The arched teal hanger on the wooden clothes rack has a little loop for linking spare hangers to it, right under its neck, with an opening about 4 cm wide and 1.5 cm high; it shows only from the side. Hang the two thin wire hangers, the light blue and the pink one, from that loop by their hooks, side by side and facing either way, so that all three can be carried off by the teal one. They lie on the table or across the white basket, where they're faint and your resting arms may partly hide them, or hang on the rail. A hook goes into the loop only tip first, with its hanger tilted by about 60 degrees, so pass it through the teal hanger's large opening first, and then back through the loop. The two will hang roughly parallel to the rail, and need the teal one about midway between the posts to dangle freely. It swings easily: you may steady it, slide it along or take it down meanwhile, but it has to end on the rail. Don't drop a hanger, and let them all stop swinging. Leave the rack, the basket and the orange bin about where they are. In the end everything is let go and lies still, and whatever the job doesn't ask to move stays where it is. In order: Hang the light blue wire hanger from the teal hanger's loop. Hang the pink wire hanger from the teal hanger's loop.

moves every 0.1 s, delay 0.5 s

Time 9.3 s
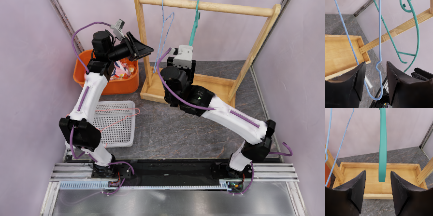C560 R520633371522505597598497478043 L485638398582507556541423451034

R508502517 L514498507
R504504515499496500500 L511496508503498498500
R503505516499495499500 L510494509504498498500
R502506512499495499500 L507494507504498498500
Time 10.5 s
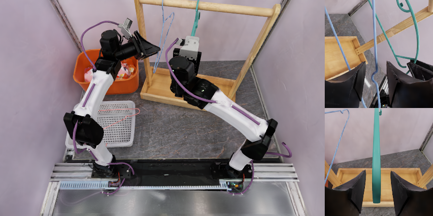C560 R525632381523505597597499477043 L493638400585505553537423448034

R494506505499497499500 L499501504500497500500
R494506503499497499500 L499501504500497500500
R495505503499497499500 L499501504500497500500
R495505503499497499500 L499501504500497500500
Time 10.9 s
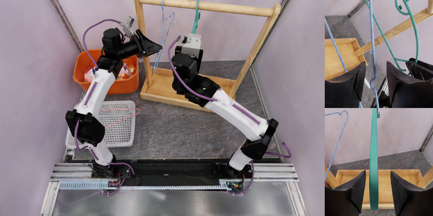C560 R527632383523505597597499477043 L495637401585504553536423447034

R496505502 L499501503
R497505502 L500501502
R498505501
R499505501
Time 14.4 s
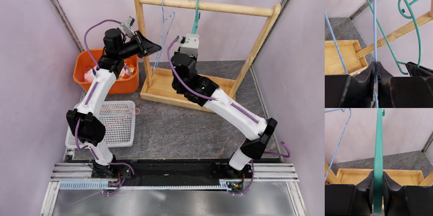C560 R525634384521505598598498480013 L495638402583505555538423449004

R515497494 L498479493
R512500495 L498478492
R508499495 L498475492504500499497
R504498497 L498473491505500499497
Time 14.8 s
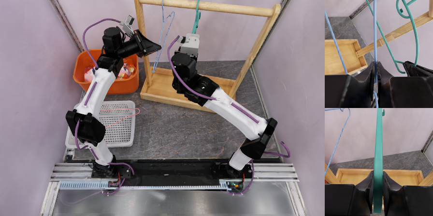C560 R526634384521506598598498479013 L494636401583505555538422450004

R503498497 L498472489504500500497
R504497497 L498473487
R504497497500499500530 L497477483
R504497497500499500530 L496484480
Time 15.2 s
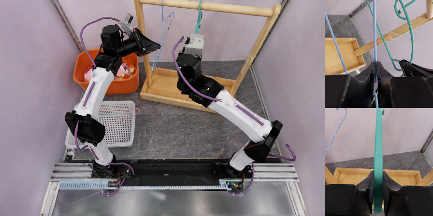C560 R529634384520506598598497481013 L494633400583506556539421452004

R503497497500499500527 L495494474
R503495497 L493495467
R500494486 L493496463
R497494478 L494495467504501500497
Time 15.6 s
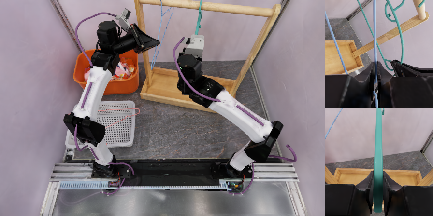C560 R529634384520506598598498481014 L493626398583504556538423449004

R494496472 L496495474504501499497
R494498477 L498496484504501499497
R495501481 L500496492504500499497
R497503485 L501494496504500499497
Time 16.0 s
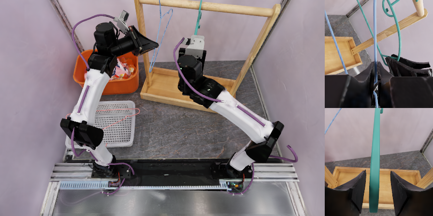C560 R530634383519506598598497481042 L491627391583507556539421452004

R497503485500503501500 L501492496505500499497
R496502485 L501491496505500499497
R497501486500502502500 L501491496505500499497
R498500488500503502500 L501492496504500499497
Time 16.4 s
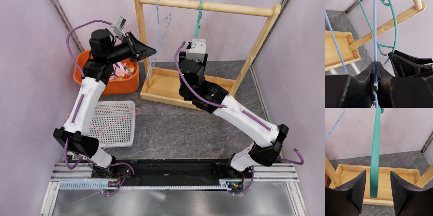C560 R529632376516505599599497484042 L490628385583507556539421452004

R498500488500503502500 L500493497503500500497
R497499488501502502500 L500496498
R497497490501502503500
R499496493502502503500
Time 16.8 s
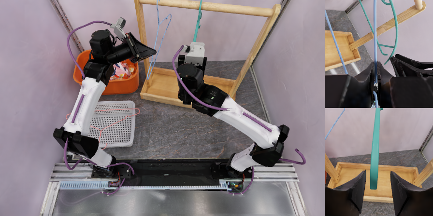C560 R528633372517506598598496483042 L490627385583506555538422451004

R500497495501502503500
R500497496502502503500
R499497497501502503500
R499497497501502503500
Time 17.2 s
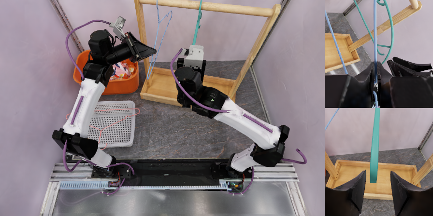C560 R528633370517506598598495483042 L490626384583504555538423449004

R498498498501502503500
R498497499
R498497500
R498498501
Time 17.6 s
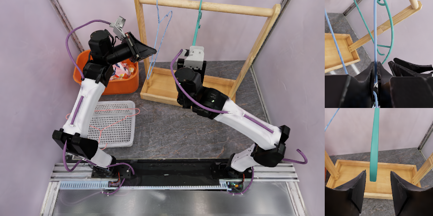C560 R528633369518506598598495482042 L490626384583504555538423449004

R497501501
R496504502
R496504501
R498502501
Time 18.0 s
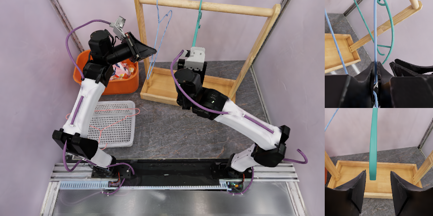C560 R528632368519506598598498481042 L490626384583504556538423449004

hold
hold
hold
R509499503501498504492 L504507493
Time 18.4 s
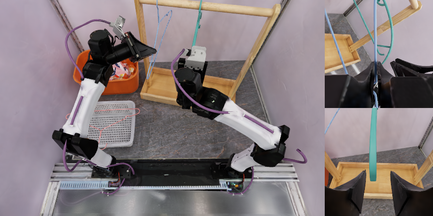C560 R528633368520506598598498480042 L490625384583504556538423449004

R518498506501497509492 L508513484
R528499507502495514494 L512523474
R537498508503494519500 L512527467
R533500506503493518500 L508519470504499498496
R526501504503492520500 L506516473506498497496
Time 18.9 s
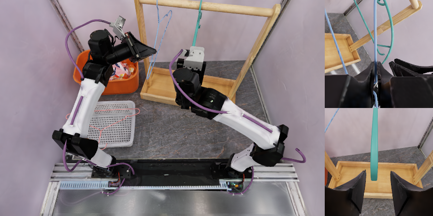C560 R527633369520506598598498481040 L490625384583504556538423449004

R520504504503490520500 L506519477506498497496
R514508505502491517500 L506520481505498497496
R515508503502491518500 L507525480504498497496
R514505500503490520500 L507526481504498497496
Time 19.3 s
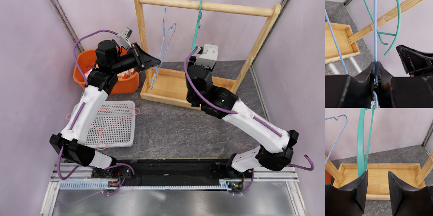C560 R538632370517506598598511482034 L495636374584509553539421452004

R512506499503490518500 L505524482504497497496
R512505497504490519500 L506524481505500496496
R510503495504489520500 L506524481507503494496
R507504497504490519500 L506523483507504494496
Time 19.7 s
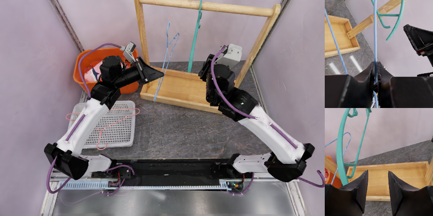C560 R546632371512507599595527487034 L498644366584508553539422450004

R506503495504489520500 L508524481508508493496
R505503493504488521500 L511522478509512491496
R502503494504489518500 L509516479509511491496
R502502491504488520500 L512515475510515490496
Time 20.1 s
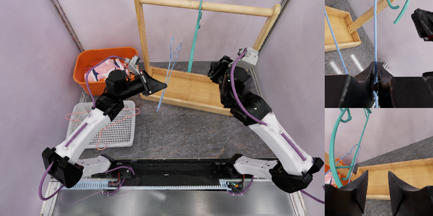C560 R553634370505506600590543493034 L500654360585508552538423449004

R500501489505487522500 L514511473511518490496
R501503487504485525500 L516509472512520489496
R500501485504484526500 L518511473510522490496
R496498483504482527500 L519503474510523491496
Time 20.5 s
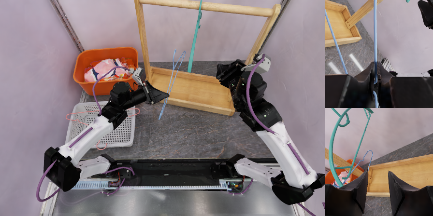C560 R558636368500505600581558498034 L503666355588504547533424444004

R492498482504481527500 L519495475510523491496
R489498482503480526500 L519485476511523491496
R488498481502479526500 L519478478511523492496
R487495481501478525500 L519467483511524492496
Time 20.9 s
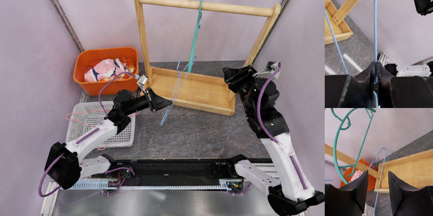C560 R562637364493502600567574503034 L508670350594495533519427434004

R487495482500479524500 L518463485511522492496
R486497486500481518500 L512471487508518494496
R486497487499482515500 L509480488506516496496
R489496487500484513500 L508486490504514497496
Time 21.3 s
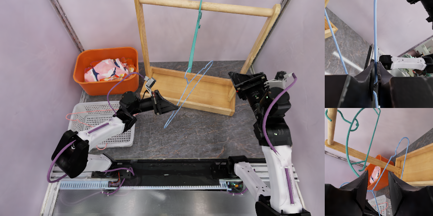C560 R563637358483498599546588510034 L515671345598488513501431428004

R492496489500487511500 L508487493504513498496
R494497490500488510500 L508489493503512498496
R493499493501490506500 L504492493502509499496
R495499493500491506500 L503494494502508499496
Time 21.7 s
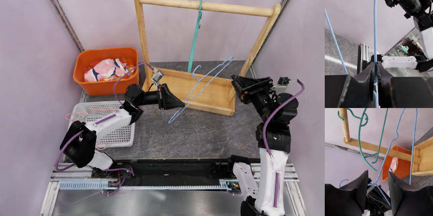C560 R562636354472495596525596512034 L520661343598482494484439422004

R497500494500492506500 L504496496501508500496
R499499493499492507500 L506496497502509499496
R500499493498492507500 L507497498502510499496
R499500493498491507500 L506498497502510500496
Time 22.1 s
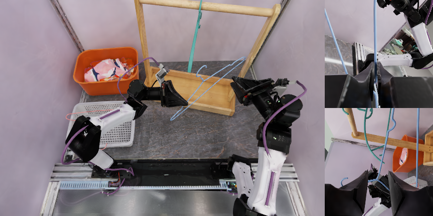C560 R561635351465494593513599511034 L523657343596480483474443422004

R498501495499493505500 L503499496501507500496
R498501497500494502500 L500499496500505500496
R498502499501496501500 L498500496499503500496
R500503501502497500500 L499501497
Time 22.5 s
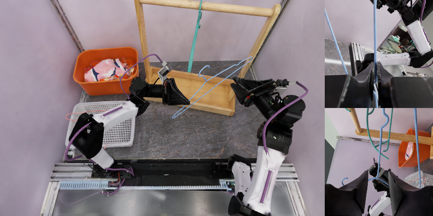C560 R561634349461494592505599509034 L525655342595479476468446422004

R501503502 L499502499
R501503502 L500502499
R502503502 L500503500
R501501501 L500503500
